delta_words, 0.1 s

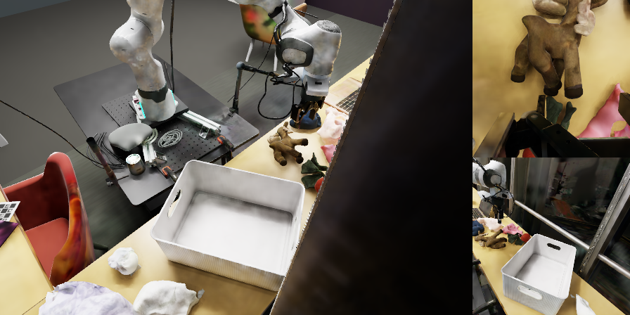R 252 649 765, -1 100 -1, 79 1 61, 75. Camera 827, 0 74 67, 100 0 0

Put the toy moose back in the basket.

R right 1 down 29 near 1 ccw 1 close 16
